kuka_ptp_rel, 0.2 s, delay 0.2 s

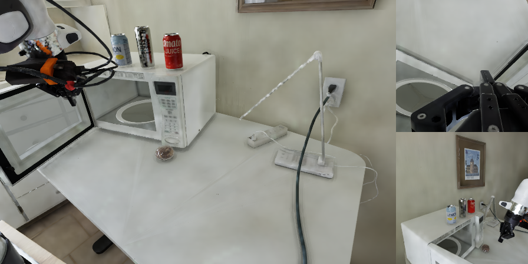R joints 12 -27 24 -161 31 156 -31, 376 238 279, 29 25 -92, -63 78 2, 0. Camera 10 -386 504, 76 42 -49, 46 -89 -5

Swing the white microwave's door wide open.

PTP_REL {A1 -3.18, A2 7.79, A3 -1.58, A4 1.48, A5 0.35, A6 6.84, A7 1.44}
